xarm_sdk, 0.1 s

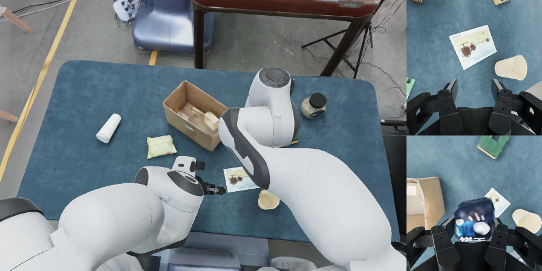R 455 -137 227, -1 0 -100, -59 -81 0, 47. L 294 -39 118, 17 -60 -78, -18 -80 57, 50. Camera 66 -10 1087, 40 3 -92, 10 -100 1
right.set_servo_cartesian([455.2, -137.0, 227.0, 179.9, 0.4, -36.2])
right.set_gripper_position(474)
left.set_servo_cartesian([293.9, -39.0, 118.0, 143.7, -14.2, -2.3])
left.set_gripper_position(498)

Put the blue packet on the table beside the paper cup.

right.set_servo_cartesian([439.9, -161.1, 227.8, 180.3, 0.1, -36.2])
right.set_gripper_position(79)
left.set_servo_cartesian([294.0, -33.3, 118.9, 144.2, -11.3, 0.2])
left.set_gripper_position(500)
